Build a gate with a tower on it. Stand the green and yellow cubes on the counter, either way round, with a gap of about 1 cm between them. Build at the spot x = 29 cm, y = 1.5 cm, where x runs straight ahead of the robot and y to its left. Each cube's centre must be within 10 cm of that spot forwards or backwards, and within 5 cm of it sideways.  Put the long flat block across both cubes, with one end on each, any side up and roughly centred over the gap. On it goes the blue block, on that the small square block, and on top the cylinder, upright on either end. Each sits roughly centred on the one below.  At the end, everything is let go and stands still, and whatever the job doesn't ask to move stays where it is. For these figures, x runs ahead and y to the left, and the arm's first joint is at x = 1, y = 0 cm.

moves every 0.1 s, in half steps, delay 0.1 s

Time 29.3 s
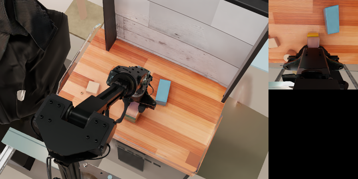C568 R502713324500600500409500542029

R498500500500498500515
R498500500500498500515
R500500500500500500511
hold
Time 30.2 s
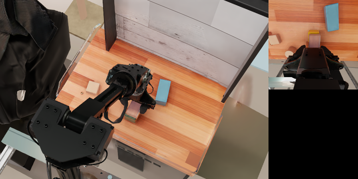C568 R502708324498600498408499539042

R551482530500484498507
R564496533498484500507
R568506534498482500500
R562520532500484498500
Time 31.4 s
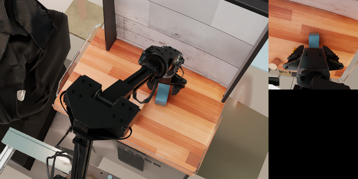C568 R519711335500600500402500522050

hold
hold
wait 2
R498510500
R496518501502502502500
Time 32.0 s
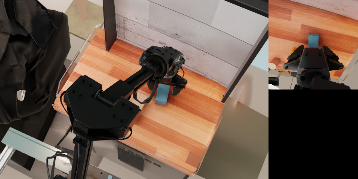C568 R519712335500600501402500521050

R496528499
R496532499
R497530497
R497528497
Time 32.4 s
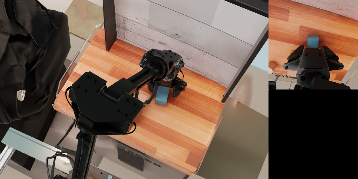C568 R520717335501600501402501521050

R496520499500502502490
R496516499500502502490
R498506500500502500470
R498504500500502502475
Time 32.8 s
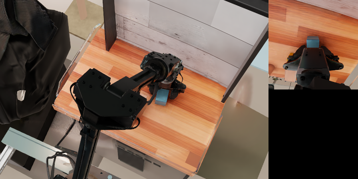C568 R520719334501600500402501521031

R498502500500502502486
R496500499500502500489
R497482503502502500489
R499464506502502500489
R501442504
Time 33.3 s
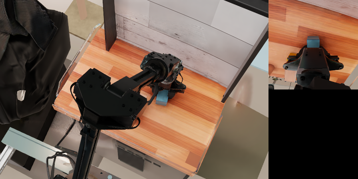C568 R519717333499600498402499521028

R503428503500498498490
R487428495503504497490
R465436484502514498490
R447458472502520498490
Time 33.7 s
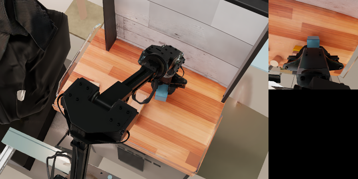C568 R517706332499600499404499527028

R436480467503520497490
R436494467502518498490
R441498471502516498490
R461508481500510498490
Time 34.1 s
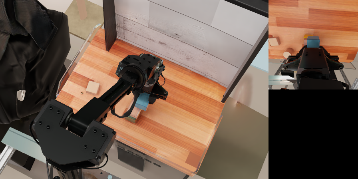C568 R504705324499600499409500542028

R478516489500504500490
R491510496
R494504499
R495500503
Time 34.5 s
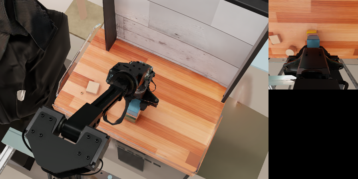C568 R503706323499600499409500543028

R495498503
R496498501
R498498502
R498500502
hold
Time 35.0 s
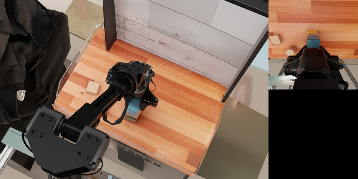C568 R503706323499600499410500543028

hold
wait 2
R500506500
R498512500498500502490
R498514500
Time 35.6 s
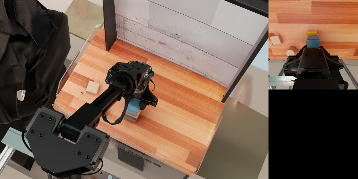C568 R503707324500600500410500543028

R498512500
R500508500
R500506500
R500506500
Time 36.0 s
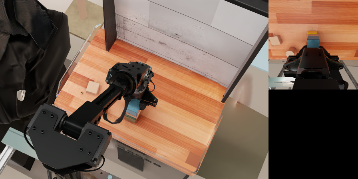C568 R503708324500600499409500542028

hold
R500502498498500500515
R500502500498500500515
R498502500498500500511
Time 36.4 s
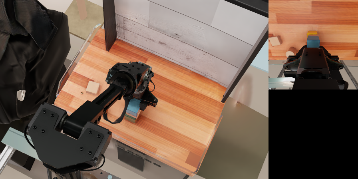C568 R502708324500600499410500543040

hold
R502482502
R503464505502500498500
R502446502
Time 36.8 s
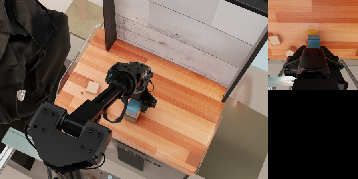C568 R502707323498600496410500543041

R503432505
R487434513502498498500
R471442520503494497500
R446472533503488497509
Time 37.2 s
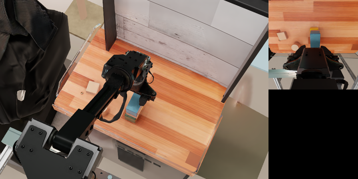C568 R499696325498600497409500542041

R430498540503484497509
R417526543502482500507
R412540544504484501500
R420558538500486502500
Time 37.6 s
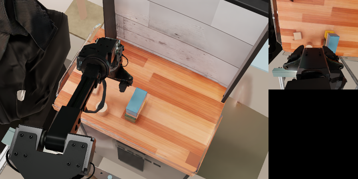C568 R484698333500600500406500533051

R430566531500486500500
R455566517498492500500
R475564501496494501500
R493548496
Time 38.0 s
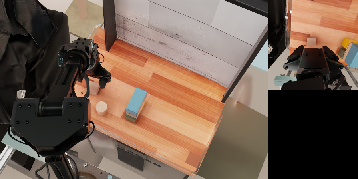C568 R475710339501600502404500526051

R497534495
R498516498
R498506498
hold
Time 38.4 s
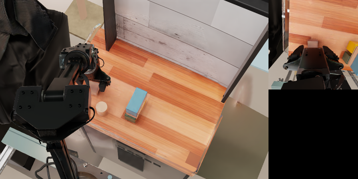C568 R475715338500600500404500527051

hold
R498508500
R498518500
R499526496
R499530494
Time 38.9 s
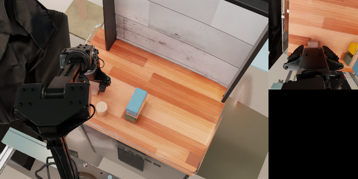C568 R475717338500600501404500527051

R499524496500502500490
R499516496500502500490
R498508498498500500469
R498502498498500500474
